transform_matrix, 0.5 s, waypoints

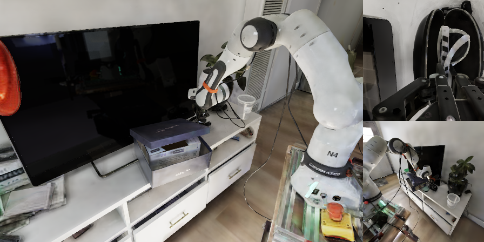R 603 -320 80, 19 -18 -96, -92 30 -24, 8. Camera 138 690 752, 43 -73 -53, -86 -51 2
matrix: -0.335 -0.922 0.194 0.603 -0.936 0.302 -0.181 -0.320 0.108 -0.242 -0.964 0.080; gripper: 0.008

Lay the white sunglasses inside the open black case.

matrix: -0.332 -0.920 0.207 0.603 -0.938 0.298 -0.179 -0.323 0.103 -0.253 -0.962 0.060; gripper: 0.000
